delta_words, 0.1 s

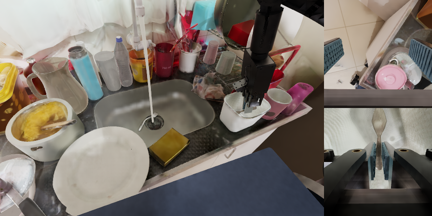R 309 388 361, 29 96 2, 1 -2 100, 8. L -574 269 67, -11 95 28, 52 -19 83, 84. Base. Head -19 47. Camera 573, 2 74 67, 100 -3 0

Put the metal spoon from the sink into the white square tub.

R right 1 down 20 close 8 L right 0 E500500
